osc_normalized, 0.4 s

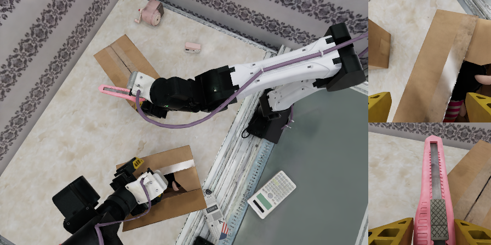R 375 -99 228, 82 16 -55, 21 -98 3, 34. L 254 79 221, -9 -63 -77, -87 42 -24, 66. Camera 171 6 767, 11 -17 -98, -89 -46 -2

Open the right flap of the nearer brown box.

[0.175, -0.150, -0.021, 0.013, 0.000, -0.439, 1.00, -0.049, -0.036, -0.096, 0.182, -0.260, -0.122, -0.99]
